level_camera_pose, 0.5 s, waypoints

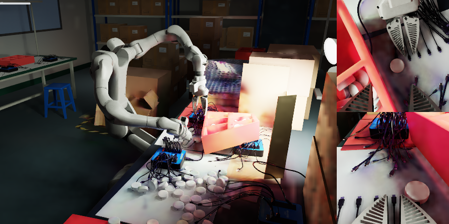R 128 815 1743, 29 57 77, 93 2 -37, 19. L 202 655 1783, 4 99 -12, -80 10 59, 62. Camera 845, 0 34 94, 100 0 0
R532704686529557577593502463019 L551664696504599488420510559062

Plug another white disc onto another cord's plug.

R532703686528557577594501465020 L565651698498598482402502519064
